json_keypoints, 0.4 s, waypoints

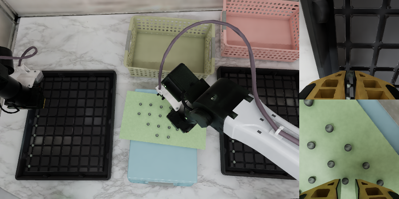R 289 -53 111, 16 13 -98, 66 -75 1, 18. L 356 408 38, 0 0 -100, -3 -100 0, 7. Camera 145 32 694, 32 0 -95, -3 -100 -1
{"right": {"points": [270.1, -67.8, 228.2, 276.2, -38.4, 110.5, 301.2, -66.7, 110.8]}, "left": {"points": [356.3, 407.5, 158.5, 355.4, 394.3, 38.5, 356.2, 421.5, 38.5]}}

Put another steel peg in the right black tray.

{"right": {"points": [268.9, -68.7, 218.1, 273.3, -39.3, 100.3, 298.5, -67.8, 100.3]}, "left": {"points": [354.5, 410.1, 152.5, 353.9, 399.3, 32.5, 354.7, 421.9, 32.6]}}
